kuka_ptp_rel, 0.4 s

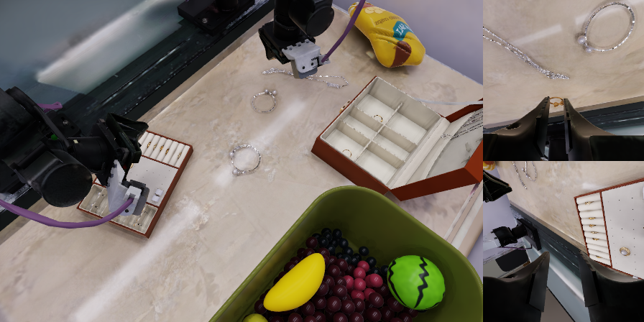R joints 5 73 40 -35 -46 22, 211 -154 125, 20 74 -64, -5 -64 -76, 39. L joints -21 92 59 -53 -1 0, 237 217 67, 6 -2 -100, -36 -93 -1, 19. Camera 543 -255 622, -30 34 -89, 75 66 0

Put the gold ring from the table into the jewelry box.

R: GRIP(39.5)
L: PTP_REL {A1 4.88, A2 7.78, A3 13.80, A4 -4.71, A5 0.19, A6 3.71}
L: GRIP(14.6)
